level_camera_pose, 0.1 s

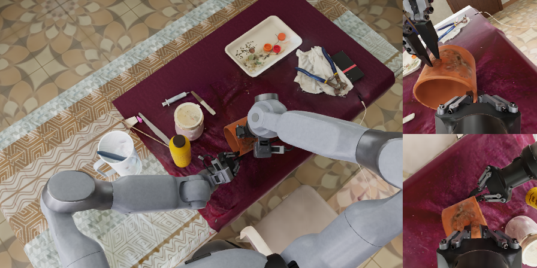R 138 1024 395, -10 97 21, -99 -9 -10, 18. L 145 1131 370, 57 57 59, 44 40 -81, 8. Camera 1158, 0 93 37, 100 0 0
R535756349490597521401491490018 L536783343557557559544540419008

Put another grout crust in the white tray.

R534751349489597522401491490012 L536783343557557559544540419000
